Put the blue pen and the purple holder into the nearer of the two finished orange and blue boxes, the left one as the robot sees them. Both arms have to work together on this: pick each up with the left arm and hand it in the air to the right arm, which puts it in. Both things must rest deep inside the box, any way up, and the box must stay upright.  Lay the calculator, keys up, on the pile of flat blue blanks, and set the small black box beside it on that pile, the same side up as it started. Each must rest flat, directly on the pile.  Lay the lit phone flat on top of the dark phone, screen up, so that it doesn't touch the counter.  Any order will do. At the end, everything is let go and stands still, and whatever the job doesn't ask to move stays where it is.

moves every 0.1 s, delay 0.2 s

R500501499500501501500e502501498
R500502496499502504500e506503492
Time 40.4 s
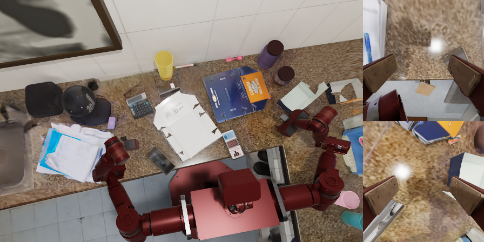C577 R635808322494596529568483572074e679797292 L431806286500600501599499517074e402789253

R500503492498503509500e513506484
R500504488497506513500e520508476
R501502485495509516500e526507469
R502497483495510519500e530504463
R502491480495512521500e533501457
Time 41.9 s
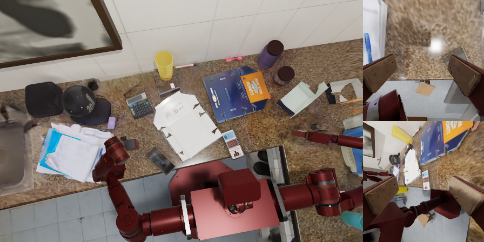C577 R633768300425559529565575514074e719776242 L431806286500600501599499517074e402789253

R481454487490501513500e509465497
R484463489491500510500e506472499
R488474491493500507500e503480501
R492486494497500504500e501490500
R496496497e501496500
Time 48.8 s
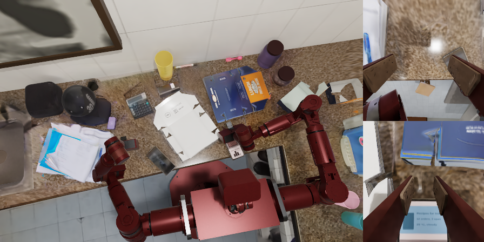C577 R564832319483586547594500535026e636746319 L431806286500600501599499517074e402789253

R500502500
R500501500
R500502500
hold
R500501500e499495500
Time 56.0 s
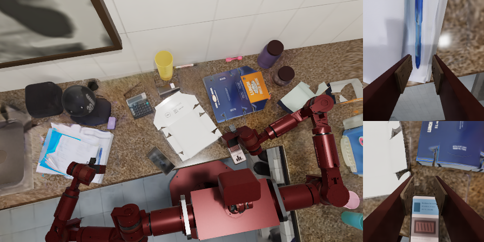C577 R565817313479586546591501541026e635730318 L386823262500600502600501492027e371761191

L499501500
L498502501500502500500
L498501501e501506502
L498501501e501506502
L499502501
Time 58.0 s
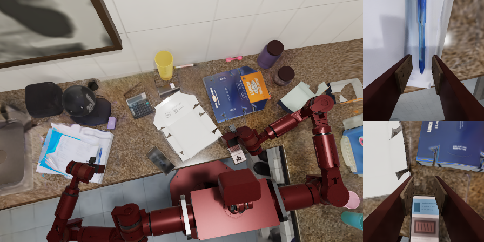C577 R565817313479586546591501541026e635730318 L384826263500600502599500487027e372763192

L500502500
hold
L500502500e501505501
L499503500e501506501
L500503500
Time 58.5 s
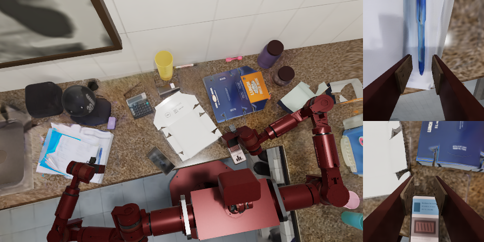C577 R565817313479586546591501541026e635730318 L384827263500600503599500487027e372763191

L500502500
L500503500
L500503500
L500502500
L500502500
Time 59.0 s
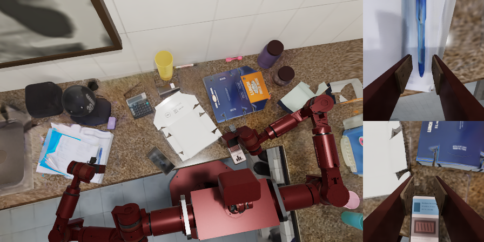C577 R565817313479586546591501541026e635730318 L384828263500600502599500487027e372765192

L500503500
L500503500
L500503500
L500503500
hold
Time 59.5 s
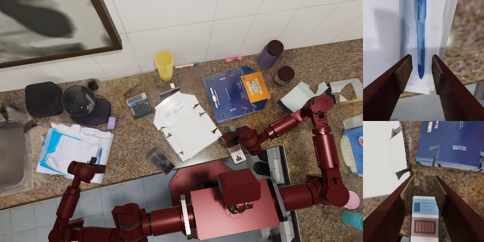C577 R565817313479586546591501541026e635730318 L384830263500600502599500487027e372765191

L500501500
L500502500
L499503500
L500503500
L500503499
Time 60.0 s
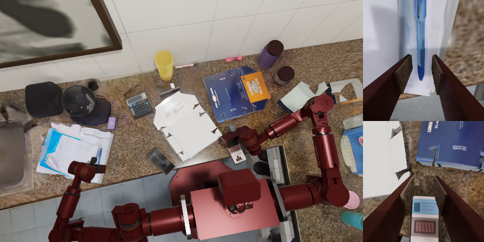C577 R565817313479586546591501541026e635730318 L384831263500600502599500487027e372765191

L500502499
L500502500
L500503500
L500503500
L500503500
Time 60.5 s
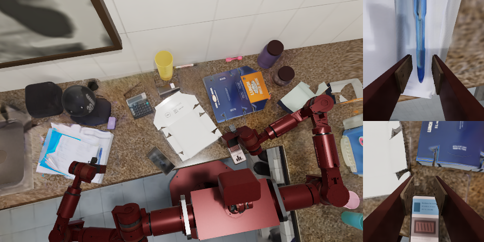C577 R565817313479586546591501541026e635730318 L384832263500600502599500487027e372765191

L500503500
Le501506501
L500500500
hold
L500500500
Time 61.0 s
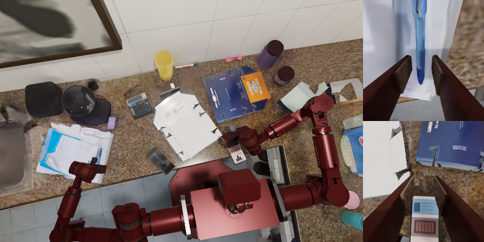C577 R565817313479586546591501541026e635730318 L384833263500600503599500487027e373766191

hold
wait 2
L500500500500500500474
L500500500500500500474
L500501499500500500491
L500500499500500500491
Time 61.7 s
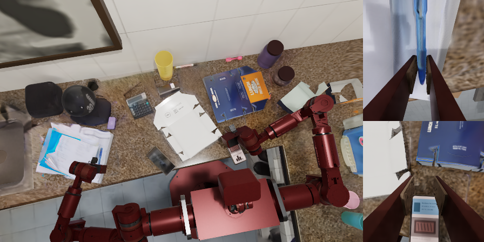C577 R565817313479586546591501541026e635730318 L384833263500600503599500487011e373767191

L500500500500500500491
L500492500
L500484500
L505471502
L510460504
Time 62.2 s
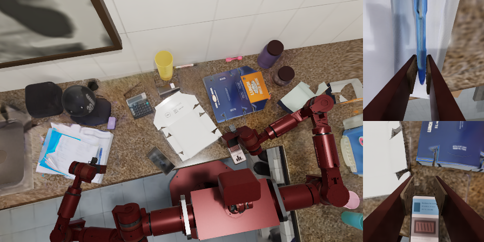C577 R565817313479586546591501541026e635730318 L384831263500600502599500487010e373767192

L515457507
L519457509
L511474507
L502494502
hold
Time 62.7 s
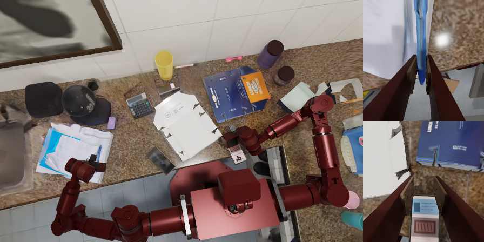C577 R565817313479586546591501541026e635730318 L391811265500600502599500488010e372768201

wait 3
L503501503500501499491e500502504
L512505511499504496491e502506513
L525510521499508493491e504510524
L537512531500511489491e507514535
L550513539499515487491e512515546
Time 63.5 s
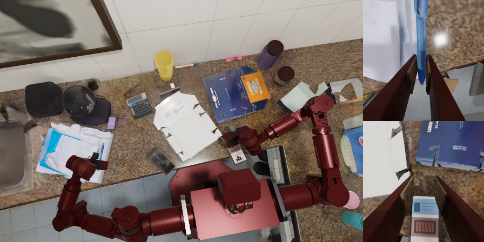C577 R565817313479586546591501541026e635730318 L395812268504600501598496483010e373770207

L562511545499518486491e517514557
L571507548499521485491e523510564
L580501549500523486491e530503570
L586495547500524488491e537495573
L591489543500526490491e546486575
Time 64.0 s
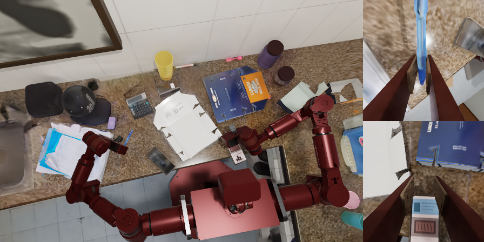C577 R565817313479586546591501541026e635730318 L426818291529596493583472453010e383775235

L594484538501526493491e554478572
L593482531501525496491e560470566
L589480524502524498491e565463558
L584479519504523501491e567459547
L577482514505521503491e569456537
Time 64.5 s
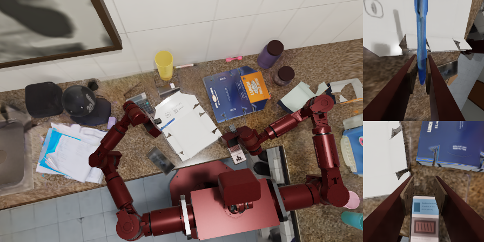C577 R565817313479586546591501541026e635730318 L475811311535591478547462420010e410765271

L569481511507518504491e567457526
L560483508507516505491e564460516
L552487505507514506491e560464509
L543490504507511506491e551470503
L533492503506508504491e541477499
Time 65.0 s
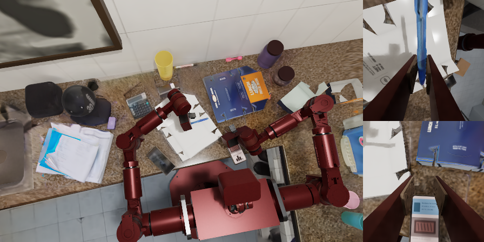C577 R565817313479586546591501541026e635730318 L512802317520595477518474405010e444744287

L523494502505506503491e528485498
L514496501503504502491e518492498
L505499500e507497499
hold
hold
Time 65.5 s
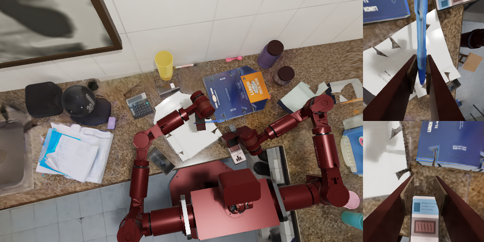C577 R565817313479586546591501541026e635730318 L526799318512598484507483402010e461734287

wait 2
R500496505500504500500e499496499
R502486518499513500500e499486497
R503472530497524502500e499474495
R502458535496533504500e499465491
R500448532495536507500e498461488
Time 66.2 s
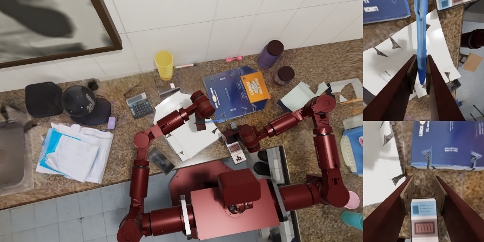C577 R566814318486587547596501527026e634726317 L526799318512598484507483402010e461734287

R496442523494535510500e499460486
R493442514493532510500e499464485
R492452505493524509500e498472487
R494470502496514506500e500483492
R497488501499505502500e500494497
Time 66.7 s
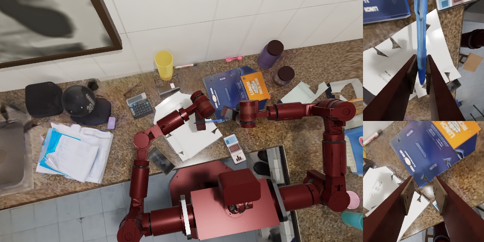C577 R565786330501592540592515464026e634708311 L526799318512598484507483402010e461734287

R499498500
hold
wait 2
R499502499497504502500e500502501
R494508494491514505500e495506502
R487513489484526508500e489511504
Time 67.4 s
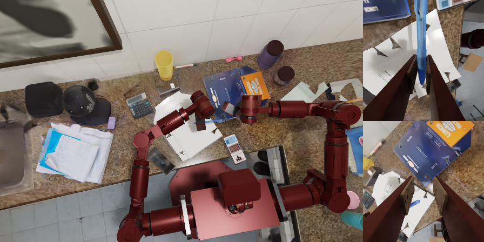C577 R564780330501593537587518455026e633705309 L526799318512598484507483402010e461734287

R480515486478535509500e484515505
R474513486475540510500e483518505
R470509486475540509500e484518504
R471504490477536507500e484517503
R475501495481529506500e488514502
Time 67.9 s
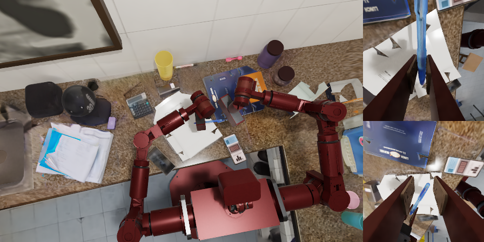C577 R554786324496600502543504410026e627711311 L526799318512598484507483402010e461734287

R484500498489518503500e493509501
R494500499496506501500e496503500
hold
hold
hold
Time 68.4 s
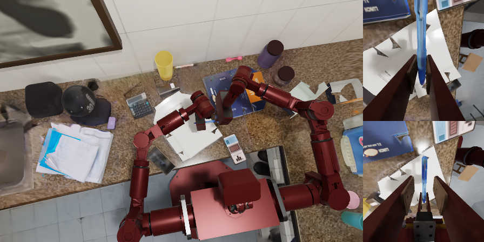C577 R545787322486597482508483402026e622716312 L526799318512598484507483402010e461734287

hold
R499504499500500500518
R498509498500500500518
R497511498
R497510498
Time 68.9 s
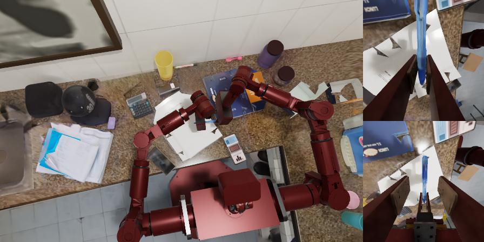C577 R544788322485597482508483402041e622717313 L526799318512598484507483402010e461734287

R498512497
R498513497
R499509498
R499509498e498498499
R498512498e497499499 Le501494499
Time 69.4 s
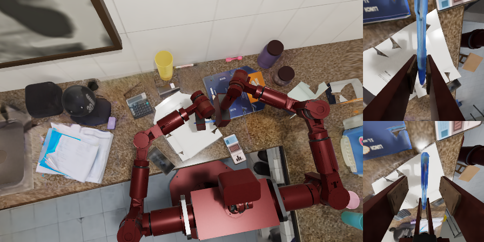C577 R543794321485597482508483402044e621719313 L526799318512598484507483402010e461734287

R499508499 Le501493499
R500503499500500499460
R500500500501500499460
R500500500500500500482
R500500500500500500490
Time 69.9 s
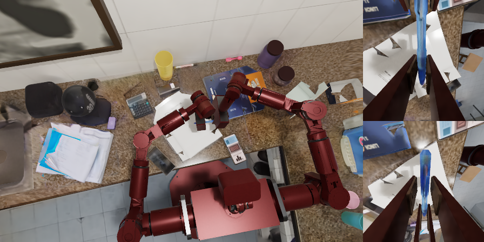C577 R542798320486597482508483402014e620720313 L526799318512598484508483402010e461733287

R500500500500500500490
R500500500500500500490
L500500500500500500514
L500499500500500500513
hold
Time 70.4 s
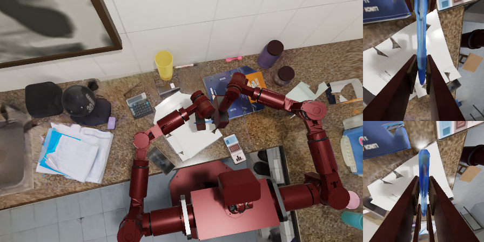C577 R542798320486597482508483402011e620720313 L526799318512598484508483402015e461732287

hold
hold
hold
R500499500 L499494501500500500539
L498489502500500500539
R500498500 L499487503500500500514
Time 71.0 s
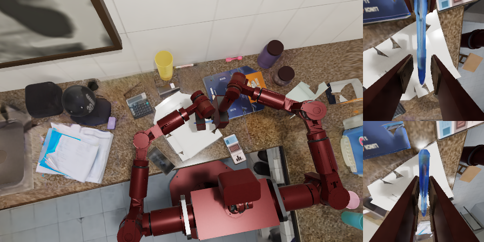C577 R542798320486597482508483402011e620720313 L526798318512598484507483402036e461732287

R500498500 L499486502
L499491501
R502497501 L499491502
R503494502 L499488502
R503493502 L498487502
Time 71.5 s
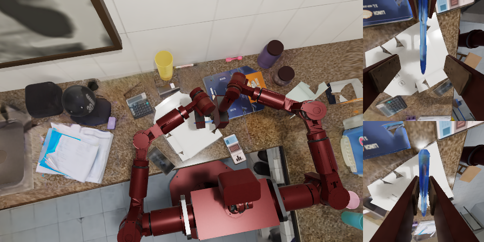C577 R542798320486597482508483402010e620719313 L525792320512598484508483402063e462729286

R503493501 L498486502
R503493501 L499487502
R502494501e502490497 L499488502
R501497501e500491497 L499493501e502490497
R508479504 L497476504e509482494
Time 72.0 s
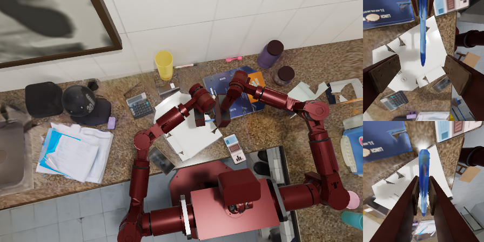C577 R544794320486597482507483402010e622717313 L524785321512598484508483402063e464725285

R515460508 L495455508
R509474506 L498471505
R502494501 L499493501
L500500500
hold
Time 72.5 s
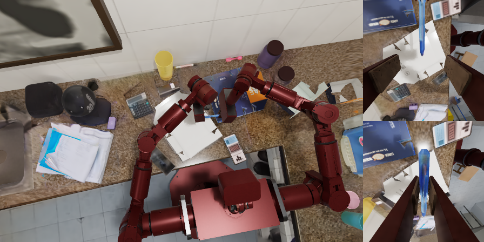C577 R548783324486598483507484402011e625710311 L522773323512598484507483402063e469718282

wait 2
R501500502e502500501
R506501508501499501490e506501502
R512503516502497502490e511502503
R518504524503496502490e514504504
R524505530504496501490e517505505
R530506535504495501490e521506505
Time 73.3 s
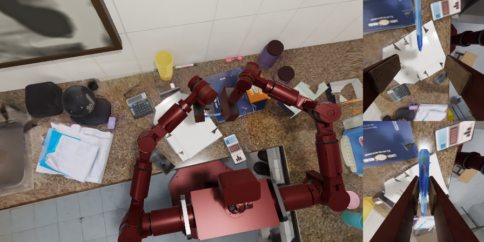C577 R552784327485598484512485402010e628711312 L523773323512598484507483402063e469718282

R537508539505494501490e525507506
R544510541505493501490e529508505
R550512541505492500490e531509504
R557514541505492499490e533510503
R562515539505492498490e534510501
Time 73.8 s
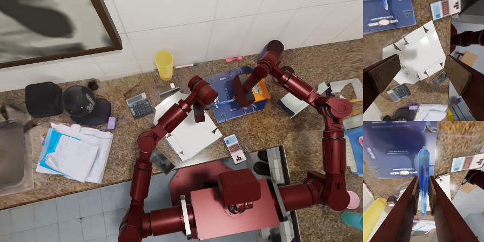C577 R571788347484598491525495403010e641714314 L523773323512598484507483402063e469718282

R568516536505492498490e536510500
R571518532504491497490e536511498
R574519527503492496490e534512496
R574519521502492495490e534511495
R574518516502492495490e532510493
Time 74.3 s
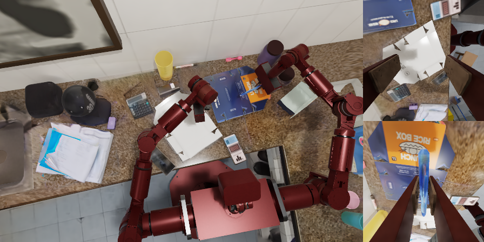C577 R606797367490599498542502409010e659720314 L523773323512598484507483402063e469718282

R572518510501492495490e531509492
R569517506500493495490e529509491
R562515502499493495490e525509491
R556513499499494496490e522507491
R548512496499495497490e520505491
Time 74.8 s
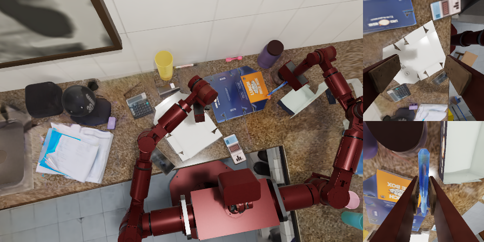C577 R645806373500600499556499417010e675725311 L523773323512598484507483402063e469718282

R539509496499496497490e515504493
R528506497499497497490e510504495
R516504498e506502497
R506502499e503501499
hold
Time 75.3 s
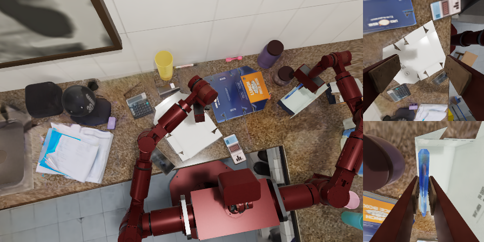C577 R666811372506600497563494423010e683728307 L523773323512598484507483402063e469718282

hold
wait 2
R502505498
R504510497
R503513497
R501513497
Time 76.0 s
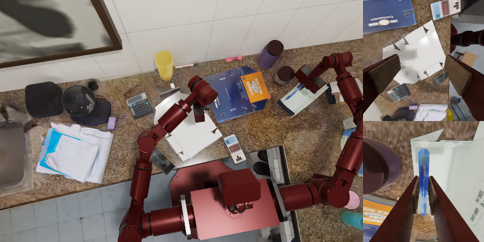C577 R668813371506600497563494423010e684729307 L523773323512598484507483402063e469718282

R500513498
R500514498
R500514498
R500513498
R500513498
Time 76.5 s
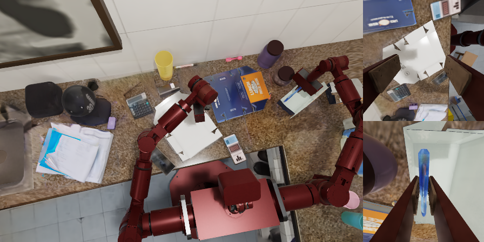C577 R668820370506600497563494423010e686732306 L523773323512598484507483402063e469718282

R500514498
R500514498
R500513498
R500507498500500500514
R500502499500500500510
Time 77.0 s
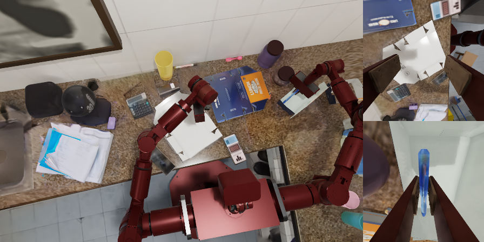C577 R668827369506600497563494423010e686735307 L523773323512598484507483402063e469718282

hold
hold
hold
hold
hold
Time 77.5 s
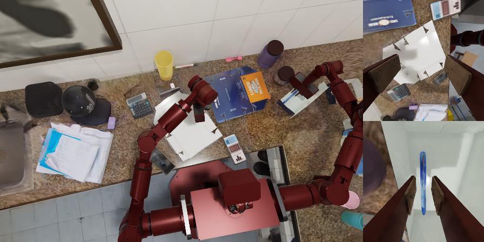C577 R668828369506600497563494423021e686735307 L523773323512598484507483402063e469718282

R500483503
R501466505
R500460506
R500460507
R495458500500499500540
R490455493500500500540
R494474495500500501520
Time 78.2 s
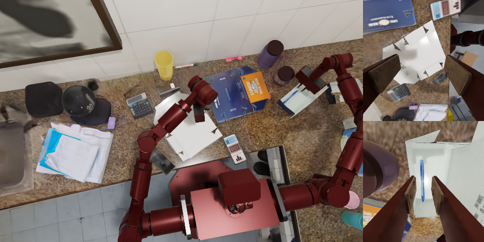C577 R669812370507600497563493422033e685729306 L523773323512598484507483402063e469718282

R499493499500500501505
hold
hold
hold
L497501502500499500500e497500501
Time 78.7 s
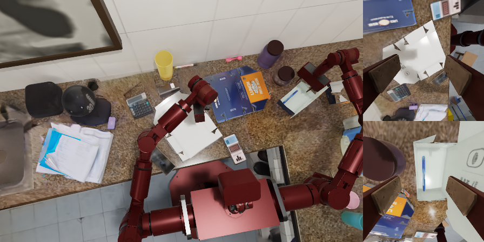C577 R666801370506600498563494423065e685723305 L523773323512598484507483402063e468718282

L490505508501495500500e489503503
L481510517502491500500e479506505
L470514525504488500500e471510506
L461520530505484499500e460514507
L451525535505481499500e453519505
L442530536506478499500e448523502
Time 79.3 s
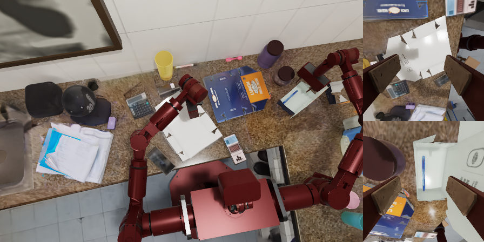C577 R666801370506600497563494423065e685723305 L513778331514599491523487403063e458721284

L435535534507476499500e440527497
L428539532508475498500e437531491
L422541526509474498500e433533484
L418543519509474497500e433535475
L416543511510475497500e434536467
